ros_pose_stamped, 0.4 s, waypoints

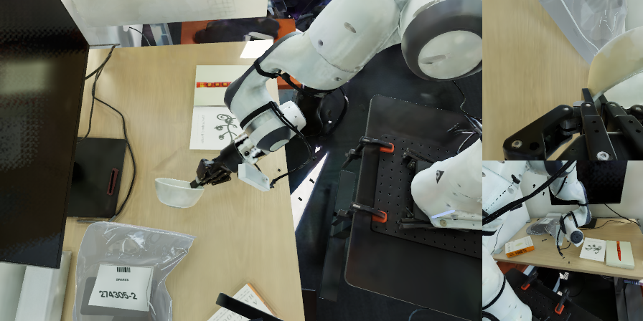R 642 141 92, 65 60 -47, 49 14 86, 8. Camera 451 376 950, 10 -37 -93, -97 -25 0
pose: {position: {x: 0.6424, y: 0.1408, z: 0.0922}, orientation: {x: 0.432, y: 0.740, z: 0.493, w: 0.154}}
gripper: {position: 0.0080}

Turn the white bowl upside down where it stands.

pose: {position: {x: 0.6383, y: 0.1546, z: 0.1035}, orientation: {x: 0.552, y: 0.609, z: 0.565, w: 0.065}}
gripper: {position: 0.0000}
